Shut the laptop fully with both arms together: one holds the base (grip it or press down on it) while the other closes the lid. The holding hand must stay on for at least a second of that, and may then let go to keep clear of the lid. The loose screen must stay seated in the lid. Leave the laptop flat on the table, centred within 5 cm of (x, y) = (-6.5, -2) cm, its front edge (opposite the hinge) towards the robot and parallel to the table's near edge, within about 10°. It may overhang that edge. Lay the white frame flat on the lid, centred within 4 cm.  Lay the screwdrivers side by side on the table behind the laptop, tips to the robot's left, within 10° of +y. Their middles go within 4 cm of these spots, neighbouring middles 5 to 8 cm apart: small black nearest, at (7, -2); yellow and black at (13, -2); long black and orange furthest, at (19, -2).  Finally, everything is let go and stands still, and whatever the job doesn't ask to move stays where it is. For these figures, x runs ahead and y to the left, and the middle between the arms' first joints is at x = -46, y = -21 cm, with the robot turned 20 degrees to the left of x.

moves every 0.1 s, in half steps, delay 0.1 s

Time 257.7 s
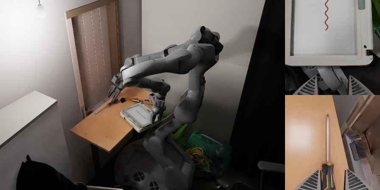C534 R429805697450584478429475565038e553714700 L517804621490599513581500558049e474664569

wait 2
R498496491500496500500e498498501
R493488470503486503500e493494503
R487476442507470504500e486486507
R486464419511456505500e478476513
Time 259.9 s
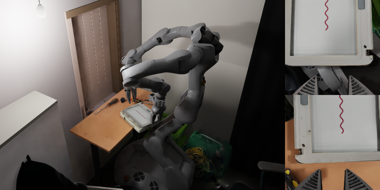C534 R473805685507599489418499443038e542687716 L517804621490599513581500558050e474664569

R499498504
R499500504
hold
hold
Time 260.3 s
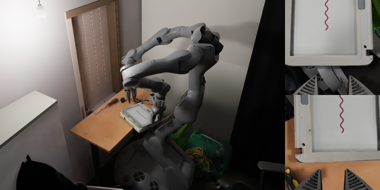C534 R473805685506599490418499442038e541686716 L517804621490599513581500558050e474664569

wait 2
Re487474501
Re473446502
R482488496e462430495
R482488500e469444493
R480486497
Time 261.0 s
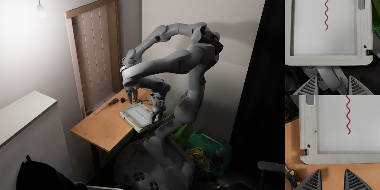C534 R476807686508599491419501441038e538680716 L517804621490599513581500558050e474664569

R481488495
R490496500
R496498501
R497498503
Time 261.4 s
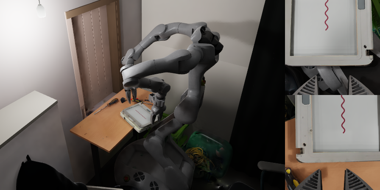C534 R473805685507599490419500442038e537677716 L517804621490599513581500558050e474664569

hold
hold
hold
hold
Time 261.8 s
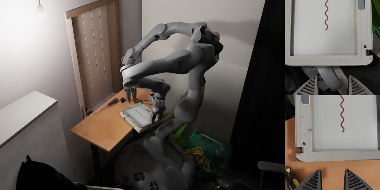C534 R473805686506599490419499442038e536676716 L517804621490599513581500558050e474664569

hold
R500512498500500500461 L498512501500500500460
R500522498500500500461 L495524503500500500460
R505526497500500498479 L493526504500500500468e504498538
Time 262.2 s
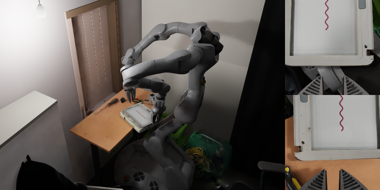C534 R472806686506599490418499442010e536677715 L517805621490599513581500558019e474664569

R507526497 L498526501500502500494e504492546
R505526497 L489520510
R505524497 L492520506
R504522499 L495518503
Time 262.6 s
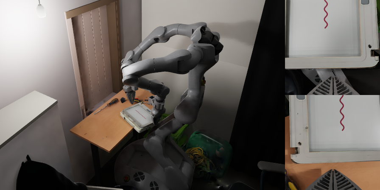C534 R473810685507599490418500442000e535680713 L516810622491599513582500558000e475665575

R502520499 L498518501e505496538
R502518499 L497516503e506492545
R503516497 L491512510
R502514499 L492512506
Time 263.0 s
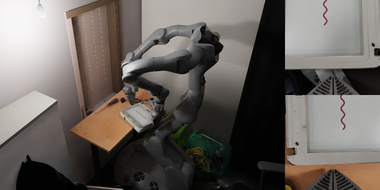C534 R473813685507599490418500442000e535683711 L516813622491599513582500558000e476665580

R502514499 L496512501
R502514499 L498512501e507496532
R502512499 L500510500e508492537
R505508497 L491504510
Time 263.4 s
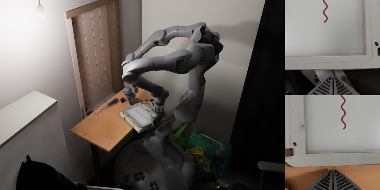C534 R473816685507599490418500442000e535685710 L517816621491599513582500558000e476665583

R505506495 L492504508
R506506493 L492504506
R505506497 L494504507e506492526
R507506497 L496504507e507490530
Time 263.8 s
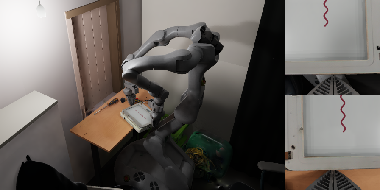C534 R473816684507599490418500442000e536685710 L516817622491599513582500558000e477665586

R507506497 L489502510
R506506499 L490504508
R504504499 L490504506
R507502497 L494502507e506492520
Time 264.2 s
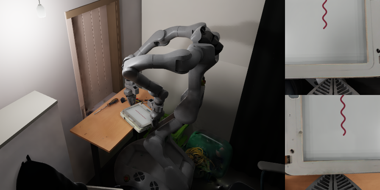C534 R474817683507599490418500442000e536685710 L515817623491599513582500558000e478663590

R507502496 L494500507e507490522
R508502494 L489498510
R508502494 L490500508
R508502494 L493500504
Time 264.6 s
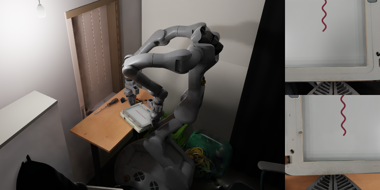C534 R475817683507599490418500443000e536685711 L515818624491599513582500558000e479662592

R506502493 L495500503
R505502495 L497500503
R505502495 L497500503
R505502495 L497500503
R505502495 L497500503
R505502495 L497500503
R505502495 L497498503
R505502495 L497498503
R505500495
R503500495
